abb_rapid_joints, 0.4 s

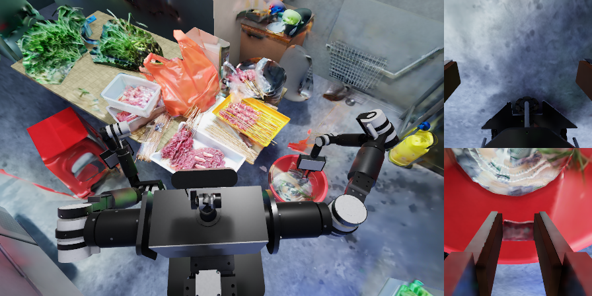R joints -5 52 -51 -72 119 50 29, 383 -568 -287, -26 5 -97, -18 -98 0, 19. L joints -118 -109 86 -116 33 143 -21, 408 471 -104, -7 2 -100, 66 -75 -6, 74. Camera -184 -32 1048, 51 -2 -86, -5 -100 0
T_ROB_R: MoveAbsJ [-5.5,52.3,-50.8,-71.9,119.2,50.2,29.4], vmax, fine, tool0;
T_ROB_R: g_MoveTo 19.4;
T_ROB_L: MoveAbsJ [-117.9,-109.0,86.5,-115.6,33.1,143.1,-21.1], vmax, fine, tool0;
T_ROB_L: g_MoveTo 74.0;

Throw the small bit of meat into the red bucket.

T_ROB_R: MoveAbsJ [-5.5,52.4,-50.8,-71.9,119.1,50.2,29.1], vmax, fine, tool0;
T_ROB_R: g_MoveTo 36.2;
T_ROB_L: g_MoveTo 34.5;
